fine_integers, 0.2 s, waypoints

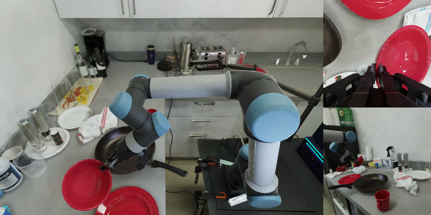R 629 126 207, 73 14 -67, 15 92 36, 6. Camera 408 510 801, 2 -78 -62, -100 -2 0
62919,12622,20663,3594,23039,3508,606

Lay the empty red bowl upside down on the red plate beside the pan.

61847,13869,20983,1694,22415,2664,20
